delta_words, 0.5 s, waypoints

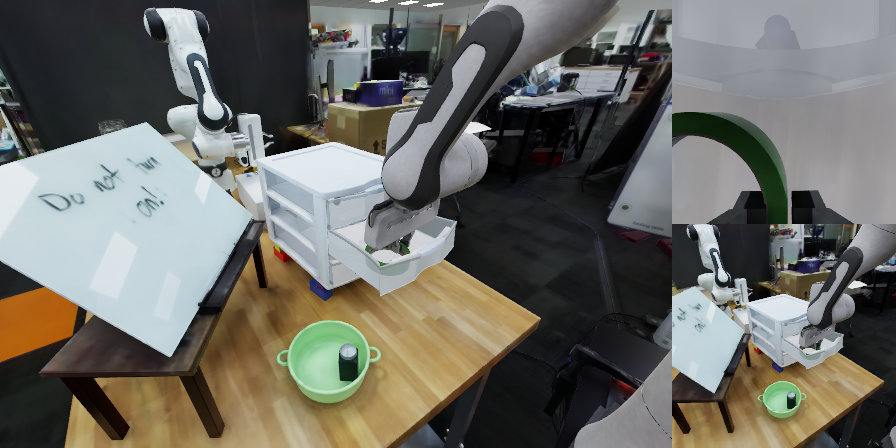R 133 363 534, 0 100 0, 78 0 63, 12. Camera 536, -2 50 87, 100 3 0

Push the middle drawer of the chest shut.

R left 1 down 1 away 1 tipaway 1 cw 1 open 20
